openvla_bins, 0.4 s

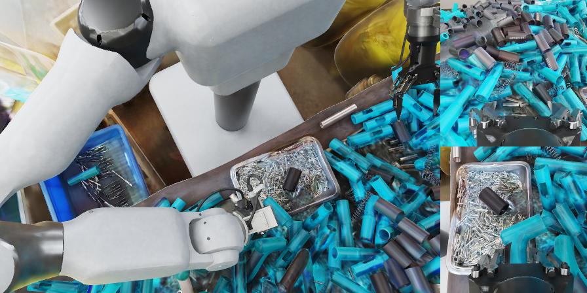R 104 161 883, 37 1 93, 37 92 -16, 39. L 465 -74 843, 14 89 42, -98 18 -6, 88. Camera 973, 0 -16 -99

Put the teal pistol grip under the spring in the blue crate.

125 119 107 128 128 128 0 128 128 128 128 128 128 255
